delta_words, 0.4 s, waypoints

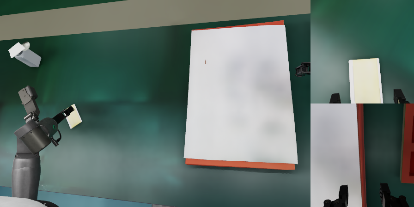R 186 697 279, -18 95 26, 98 21 -6, 39. L -585 792 261, -28 82 50, 87 0 49, 66. Camera 870, -28 91 31, 96 29 0

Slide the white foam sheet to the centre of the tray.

done
